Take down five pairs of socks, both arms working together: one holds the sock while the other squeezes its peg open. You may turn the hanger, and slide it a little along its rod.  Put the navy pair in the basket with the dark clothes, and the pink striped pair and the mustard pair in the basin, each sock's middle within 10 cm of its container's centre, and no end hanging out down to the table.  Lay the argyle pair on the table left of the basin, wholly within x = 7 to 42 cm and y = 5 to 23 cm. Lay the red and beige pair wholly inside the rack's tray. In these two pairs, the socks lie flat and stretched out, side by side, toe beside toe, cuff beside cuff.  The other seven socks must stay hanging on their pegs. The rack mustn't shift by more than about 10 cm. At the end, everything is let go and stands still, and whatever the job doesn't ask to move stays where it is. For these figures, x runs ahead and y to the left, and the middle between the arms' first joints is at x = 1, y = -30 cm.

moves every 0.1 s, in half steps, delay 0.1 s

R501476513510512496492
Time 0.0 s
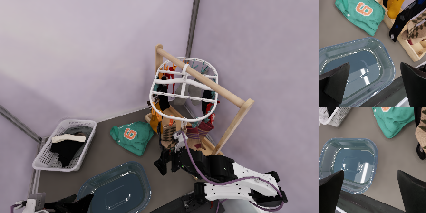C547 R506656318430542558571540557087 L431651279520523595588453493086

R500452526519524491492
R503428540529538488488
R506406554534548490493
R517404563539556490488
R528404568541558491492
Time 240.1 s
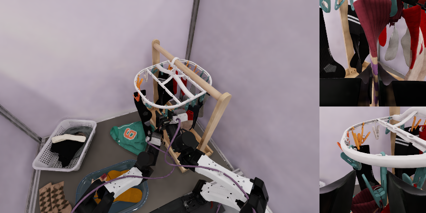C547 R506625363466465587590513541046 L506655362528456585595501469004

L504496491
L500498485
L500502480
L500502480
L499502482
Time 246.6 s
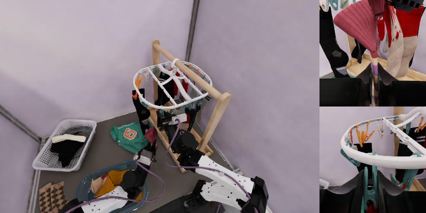C547 R504624361464465587590514542018 L495652337535460585593504464004

R504496502 L431486489488500497496
R504496502 L432496498485502500496
R504496502 L435506499481504503496
R504496502 L423508498478506506496
R504496502 L432498496482504501496
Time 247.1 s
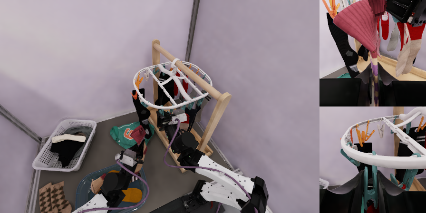C547 R504624361464465587590513542018 L482646334536466587593503462004

R502496501 L436496493482506501496
R502496501 L438510492479508504496
R502496501 L426514491474508506496
R502496501 L441514495479504504496
R502496496 L446520484480504502496
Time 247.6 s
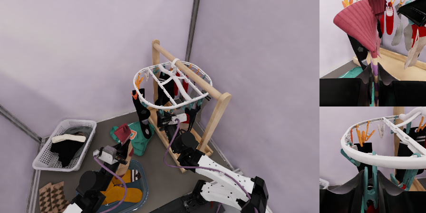C547 R504624361464465587590513542018 L464639329540474588591502460004

R501494492 L448526479477504503496
R501494487 L430526471477500503496
R501494487 L444520479482498501496
R499496487 L451528473482498501496
R499498487 L453544472479498504496
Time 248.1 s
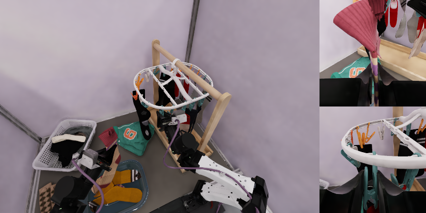C547 R504622360465465587590513542018 L454637321542482589590502457004

R495498485 L437550465476494505496
R496500488 L445538471481494503496
R495500485 L448538470481494503496
R496500483 L450552470478496506496
R494498482 L444560473476496510496
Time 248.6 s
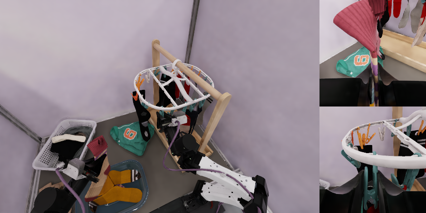C547 R504622358466465587590514541018 L443641312541492591591502459004

R493498480 L457576478480500518496
R491500479 L477594488480506526496
R491502481 L491592501483508525496
R489500480 L499598513486510529496
R489500480502494496500 L503592519493510532496
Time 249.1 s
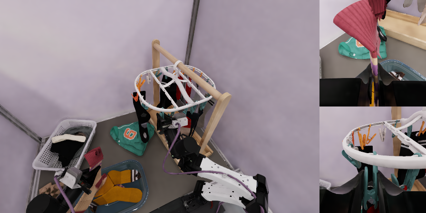C547 R504621355468465588591515540018 L438653305544506590589506456004

R487500479502494496500 L504590521497510533496
R487502484502494496500 L508592523498510536496
R486502488502494496500 L509590525499512539496
R486504492502492494500 L512586524500512537496
R485504494502492496500 L511588526501512539496
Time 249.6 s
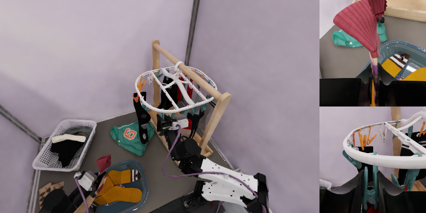C547 R504620353468465588591516539018 L440672305550522584581521446004

R485504494503492497500 L513586525500510541496
R483504493502492496500 L513572527504508536496
R485504494502492496500 L511572531503504540496
R485504494503492497500 L510574534501502544496
R485502494503492497500 L507558535504498538496
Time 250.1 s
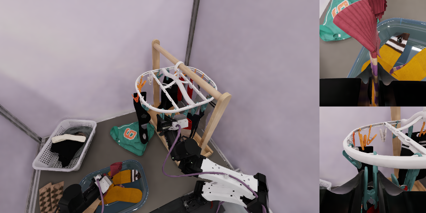C547 R504620353468465588591515539018 L445687305553537576569533436004

R485504494502492496500 L506562533501496539496
R487502495502494496500 L501558533504494538496
R488502493503494497500 L504560532502496536496
R487504495502494496500 L498544532504494528496
R490502494503494497500 L496534531506492522496
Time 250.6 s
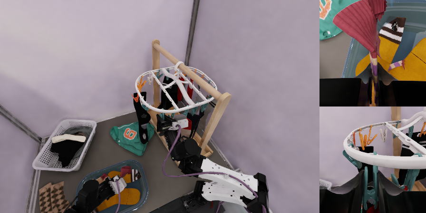C547 R504620353468465588591516539018 L448701305547554569555543429004

R489502495502494496500 L498526532508492518496
R491504496502494496500 L500530530507494520496
R491504496 L501528529506494518496
R493504497 L502522527507496514496
R494506500 L502516527508494512496
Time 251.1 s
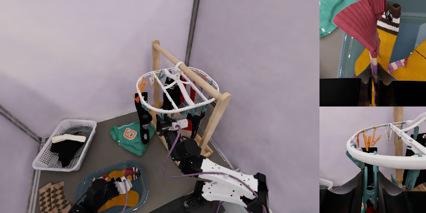C547 R503620352466464587590515541018 L449706306542560568550547427004

R494506500 L504514528508496512496
R496506500 L504516528508496512496
R497506501 L504512528507496509496
R498504499 L501504529508494506496
R498504499 L501498529512494503496
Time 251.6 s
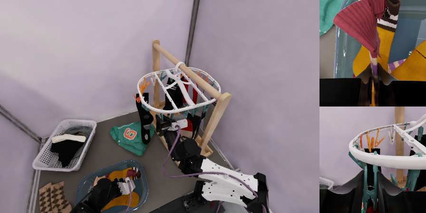C547 R503620352465464587590514542017 L449709306539564566546548426004

R497506501 L501494529513492501496
R497506501 L501494529513494501496
R497506501 L502494527511494500496
R498504499 L502496527511494500496
R497504501 L503494525509494499496
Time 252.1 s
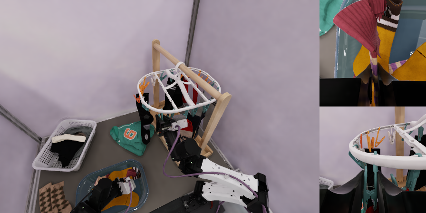C547 R503620352465464587590514542017 L449710307537564567546550427004

R497506501 L502490520509496499496
R497506501 L505488515508498497496
R500504500 L506488511506500496496
R498504499 L506492507
R497504501
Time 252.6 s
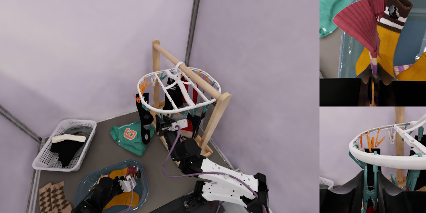C547 R503620352465464587590514542017 L450708310536560571548553430004

R497506501 L500502496
R497504501 L500504496
R500504500 L500504496
R500504500 L500504496
R500504500 L500504496
R497506501 L500504496
R497506501 L500504496
R497504501 L499502497
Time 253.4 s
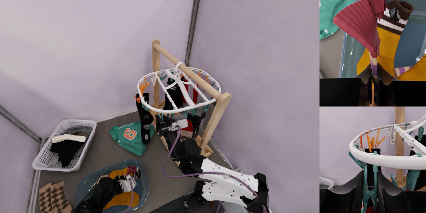C547 R503620352465464587590514542017 L450709310537561570548553430004

L498500499
hold
hold
hold
hold
L501496503502500501526
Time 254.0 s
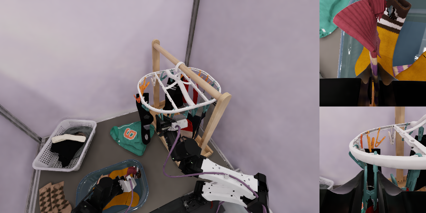C547 R503620352465464587590514542017 L450709309537562570548552429004

L501496503502500501526
L501496503502500501523
hold
hold
hold
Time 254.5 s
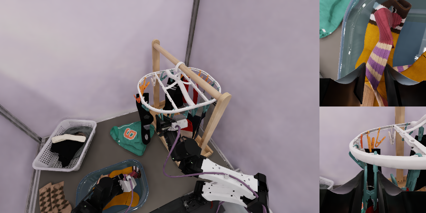C547 R503620352465464587590514542017 L450709309537562570548552429029

hold
hold
hold
L494472489
L488446476
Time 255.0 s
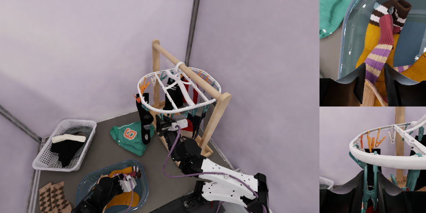C547 R503620352465464587590514542017 L450709309537562570547552429029

L482422464
L483434467
L476446464493498501500
L469460461486500503500
L468462463484500502500
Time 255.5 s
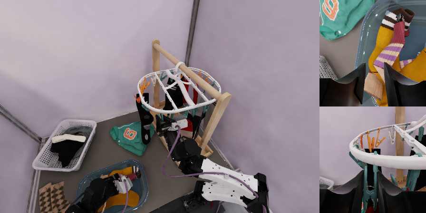C547 R503620352465464587590514542017 L448693306538559572548554431029

L456474492477504493492
L445500518464506487492
L456522518466508488494
L469532522462516482493
L479530519462522478493
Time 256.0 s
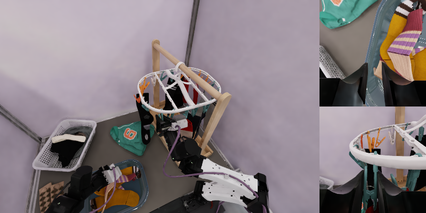C547 R503620352465464587590514542017 L437688310537565567553544428021

L480518526468520478495
L471518533467518475493
L476520527464522472493
L483516521468520474495
L473522523464516472500
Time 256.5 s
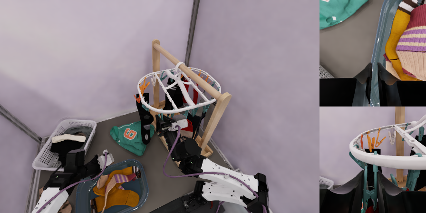C547 R503620352465464587590514542017 L428691323549571550553522418007

L476526516463518469500
L479518513467516471500
L474540506472510478493
L482554492478510480493
L482556492484508482500
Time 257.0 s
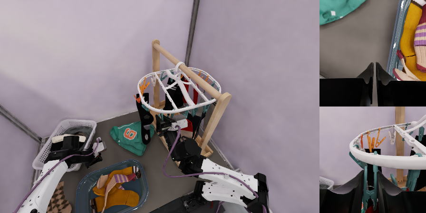C547 R503620352465464587590514542017 L421697330558573537549505413000

R484502513500512500500 L484562496489506485500
R466502525500522500500 L492562492492504488500
R455498535502532501500 L505560489496504488500
R452496543500540500500 L509568484496504488500
R462486545502542505500 L513558473494502489500
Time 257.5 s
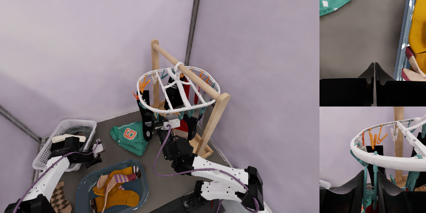C547 R494623357471466590593511534018 L418707332560573533547502412000

R476472542503544508500 L515538465494502489500
R482474544503546508500 L517518459496500490500
R486470544503546508500 L521508455496500490500
R485476546501546507500 L522500453498500490500
R482486549499544502500 L524490454500500489500
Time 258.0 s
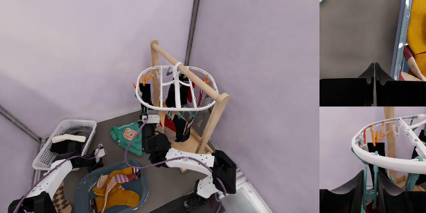C547 R485621366494463593598514512018 L419713327560574531547499412000

R480494552498544499500 L524490454500500489500
R483498556497544497500 L527494451498500490500
R486500559495544496500 L524496458496500490500
R488504560493544495500 L523500460492500488500
R496506542492532492500 L522482468490500487514
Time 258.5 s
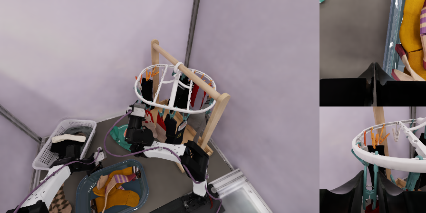C547 R478619376516461591598518490018 L419711325559573535547504412000

R503512525491522490500 L522462474490500487508
R507518509489512489500 L523446477490500487512
R506514507489510491500 L521436481490500487500
R503516508490508494500 L521440481492500488505
R501514507489508495500 L522458474490500487500
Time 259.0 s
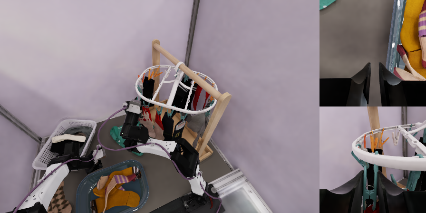C547 R478619378522460589597516484018 L419705327559573535547504412013

R501514507489506495500 L523466471490500487507
R501514507491506496500 L522468472490500487507
R502514505493504497500 L523464477492500488505
R500512504494502498500 L521462481494500489500
R498510504 L522464479494500489500
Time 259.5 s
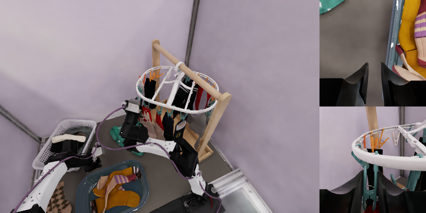C547 R479620378523462590597514481018 L419701326560573534547503412019

R499506502 L520466478492500488500
R497506501 L520468478492500488500
R497504501 L521474476492500488500
L522482474492500488500
L522488474491500490500
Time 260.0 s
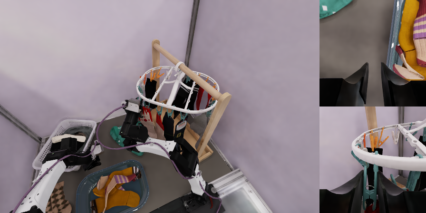C547 R479621379523464590597513480018 L419698327560573534547503412019

L521488476492500488500
L521488476492500488500
L518488477494500489500
L517488481495500491500
L512490486497500492500
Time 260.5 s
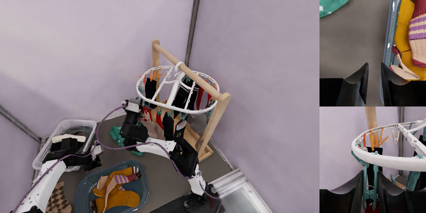C547 R479621379523464590597513480018 L421697325561572533547500412019

L509496489
L505502493
L502506496
L499506497
L499506497
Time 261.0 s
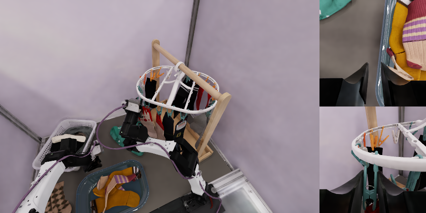C547 R479621379523464590597513480018 L422696324563570532547498412019

L499506497
L499506497
L498506499
L498504499
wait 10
R501498498500500500524 L514482502509494489500
R501498498500500500524 L531462504518488477500
R497498501499500502519 L547438507529484467500
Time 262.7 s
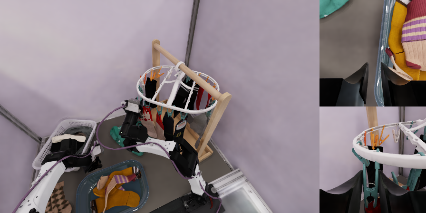C547 R476623379521465591598509481040 L423697322565569533549496413019

R507482503503502508500 L555414519538480460500
R509476478504496510500 L544424525534486466500
R504476450504490512500 L530446528523492477500
R489486433501486507500 L530450528522492474500
R483488426498486504500 L538446522524488469500
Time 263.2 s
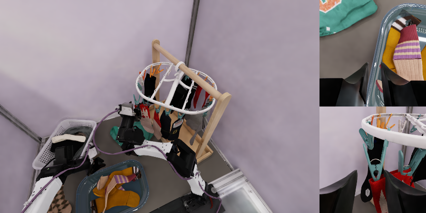C547 R471628376514466593599502485041 L429688323570553548556500417019

R503472447501492509500 L537448515523490471500
R513474453498496506500 L544424520533488468500
R518486456495498502500 L547410528539486464500
R545486443495494502500 L551414523538484460500
R572476430494490508500 L550406525538482460500
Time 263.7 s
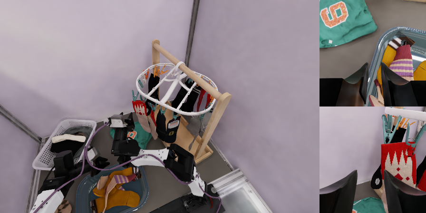C547 R460635363498469595599489498041 L438682322573533560564498423019

R589460442496494516500 L538408529536484465500
R606440449497494527500 L533410531535484469500
R606444453497494527500 L532416533533482473500
R608462448496492524500 L535420530531482472500
R608462443496490524500 L548422531530484474500
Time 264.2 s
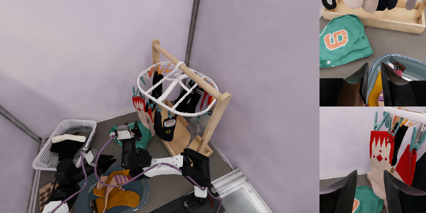C547 R472634350487470595598484508041 L448673324574511566567496425019

R606462442494488526500 L554424536530484474500
R607466445494488526500 L562426539530486476500
R607466456494492526500 L567438543527486477508
R605470466493494523500 L567450547522486479508
R602474473492496520500 L571448549522488479506
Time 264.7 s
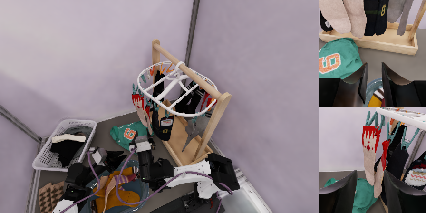C547 R486632338476470592597488521041 L463666327575495566565497425027

R585478483492500518500 L549446544521486481500
R590476498494506519500 L550432547526486480500
R595478511494512519500 L554420546528488479500
R608478517494514519500 L571416549529490477500
R599472517494514524500 L556426543526490480500
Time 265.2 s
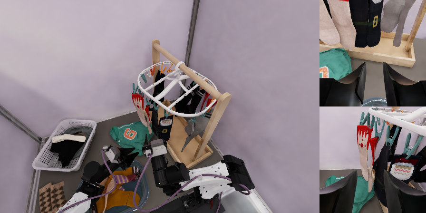C547 R497630335474470592597490524041 L477665331576488564564496424027

R603470523494518526507 L554428542524490478508
R602474530496522524507 L557428541524490478508
R612478533497526523506 L573424543525492476506
R604478532497524523500 L559430535523492477500
R607474529497526527500 L556430536523490477505
